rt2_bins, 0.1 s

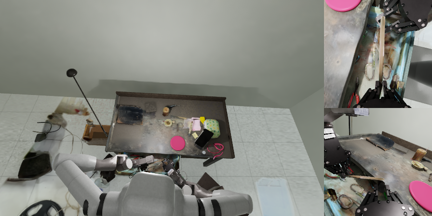R 263 -60 61, 74 62 -26, 67 -71 20, 19. L 236 69 24, 13 -49 -86, -97 -25 -1, 9. Camera 56 -24 1249, 48 0 -88, 5 -100 2

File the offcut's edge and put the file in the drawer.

0 128 128 128 128 128 128 255 129 123 131 129 129 128 255
